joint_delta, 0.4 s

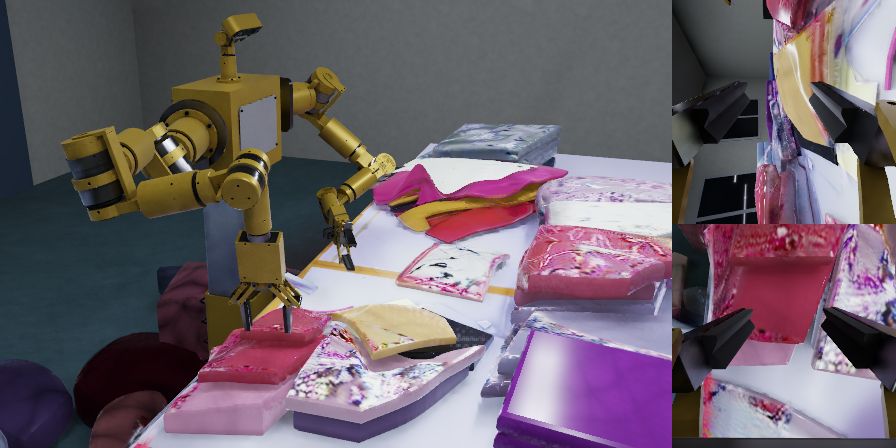R joints 31 5 -16 -81 103 105 -90, 335 -589 190, -6 23 -97, 97 24 0, 69. L joints 43 70 23 -102 53 56 -19, 338 -81 147, 51 -84 -16, -10 12 -99, 61. Camera 903 -1735 877, -32 88 -34, 94 35 0

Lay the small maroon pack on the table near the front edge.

R500500500500500500500501 L471630480680494351439501
